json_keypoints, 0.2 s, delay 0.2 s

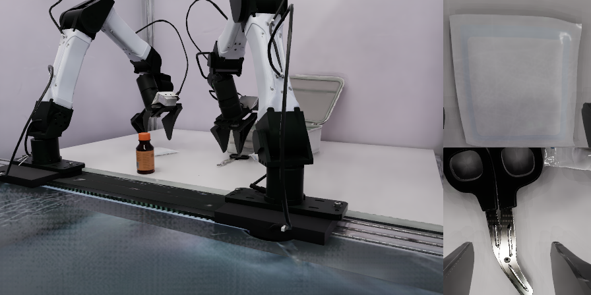R 332 -46 44, 39 -10 -91, -21 -98 2, 46. L 338 222 49, -15 -47 -87, -95 30 0, 85. Camera -570 -490 237, 87 46 -19, 47 -88 0
{"right": {"points": [284.8, -34.2, 153.9, 338.7, -13.7, 43.7, 325.2, -78.0, 44.7]}, "left": {"points": [355.9, 278.8, 153.0, 288.2, 238.0, 48.6, 388.4, 206.2, 49.0]}}

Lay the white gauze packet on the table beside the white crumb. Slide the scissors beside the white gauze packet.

{"right": {"points": [285.9, -25.3, 135.6, 339.8, -4.5, 25.5, 326.7, -68.7, 26.4]}, "left": {"points": [356.3, 282.9, 127.3, 288.1, 243.2, 22.5, 389.1, 211.2, 22.5]}}
